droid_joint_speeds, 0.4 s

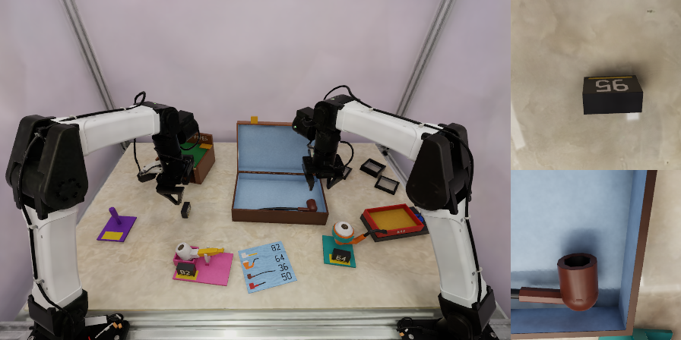R joints 34 126 120 -85 4 33, 350 -167 133, 3 -7 -100, 3 -100 7, 46. L joints -25 114 98 -73 2 -110, 345 234 116, 0 -3 -100, 100 -9 0, 75. Camera -172 28 638, 76 -1 -65, -1 -100 1

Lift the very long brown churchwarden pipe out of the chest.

[-0.01, 0.03, -0.02, 0.04, 0.00, 0.00, 0.50, 0.02, 0.02, 0.01, 0.02, 0.00, 0.02, 0.16]
